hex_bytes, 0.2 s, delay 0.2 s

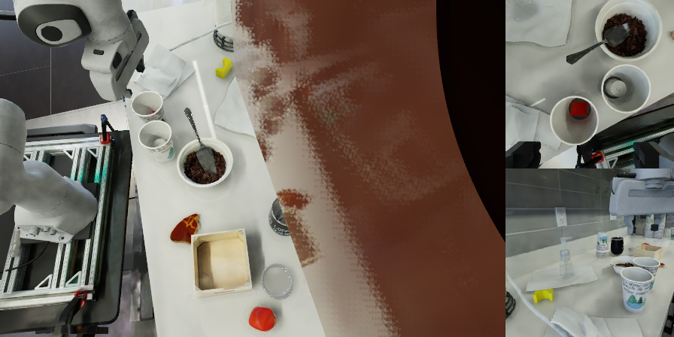R -289 605 548, 1 100 0, -22 0 -98, 68. Camera 844, 0 89 45, 100 0 0

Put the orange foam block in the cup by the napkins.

80280280480080080000A
